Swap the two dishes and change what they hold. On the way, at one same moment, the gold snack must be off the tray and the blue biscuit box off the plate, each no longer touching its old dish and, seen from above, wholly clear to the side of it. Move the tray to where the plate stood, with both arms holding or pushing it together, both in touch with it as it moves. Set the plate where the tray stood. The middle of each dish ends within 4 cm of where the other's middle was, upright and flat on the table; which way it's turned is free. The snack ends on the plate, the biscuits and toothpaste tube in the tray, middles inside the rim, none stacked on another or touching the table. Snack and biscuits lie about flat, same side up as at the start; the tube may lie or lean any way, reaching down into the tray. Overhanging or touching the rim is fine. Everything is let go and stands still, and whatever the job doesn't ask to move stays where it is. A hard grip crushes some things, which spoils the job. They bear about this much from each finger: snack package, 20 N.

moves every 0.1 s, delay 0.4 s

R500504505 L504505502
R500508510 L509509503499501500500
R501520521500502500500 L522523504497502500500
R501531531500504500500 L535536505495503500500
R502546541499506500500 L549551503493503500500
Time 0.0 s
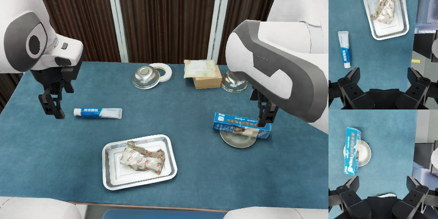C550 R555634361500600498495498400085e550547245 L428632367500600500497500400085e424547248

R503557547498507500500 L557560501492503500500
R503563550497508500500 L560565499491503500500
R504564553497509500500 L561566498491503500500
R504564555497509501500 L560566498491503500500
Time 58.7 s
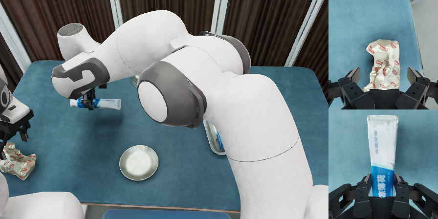C550 R424683413493600507503507400040e509576334 L369685363492597476466475409085e415542303

R498502502 L492507497501497500500
R498502502 L490511494500495500500
R498501502 L488513492500494500500
R498501502 L491512495500495500500
R498500502 L494510499500496500500
L497514502
L498518504
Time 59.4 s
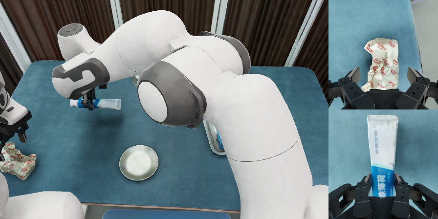C550 R424684413493600507503507400040e509576334 L367686361492597477469476408085e414542304

L499524504
L499528503
L500530502
L500531501
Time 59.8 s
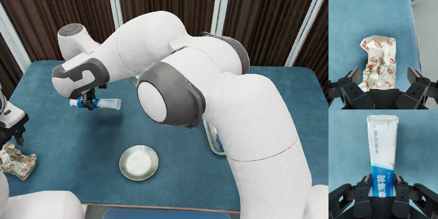C550 R424684414493600507503507400040e509577335 L365688360492597477471476408085e413543306

L500526499504498497500
L500522497508498496500
L500518496511499495500
L500516496512499495500
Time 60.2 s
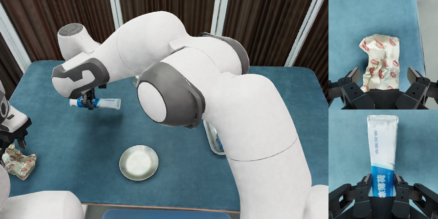C550 R424684414493600507503507400040e509577335 L365694360491597477470476408085e412544310

L501515498512500495500
L502515501511500496500
L503515502510500496500
L503515502509501497500
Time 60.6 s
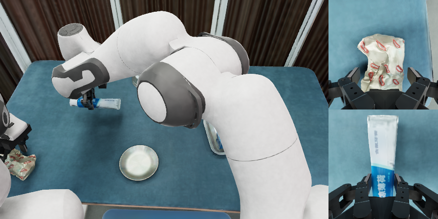C550 R424684414493600507503507400040e509577335 L364699359494599486471485405085e410546313

L502513502506501497500
L501511501503501498500
L501509502
L501508502
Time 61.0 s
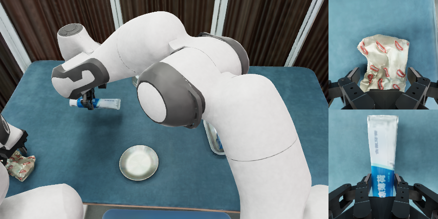C550 R423684414493600507503507400040e509577335 L365701359498600497472497404085e408546312

L501508502
L501508502
L501507502
L500506502
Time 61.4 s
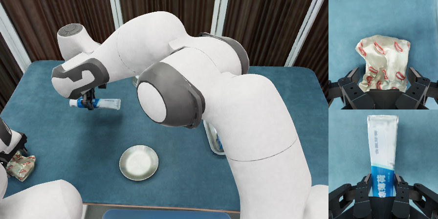C550 R424684414493600507503507400040e509577335 L365702358499600500471499404085e407546313

L499504503
L499502503
L499501503
L499501503
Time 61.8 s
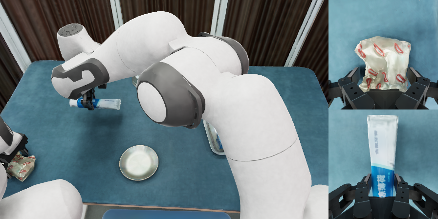C550 R424684414493600507503507400040e509577335 L365703358500600500471500404085e407547313

L499501502
hold
hold
hold
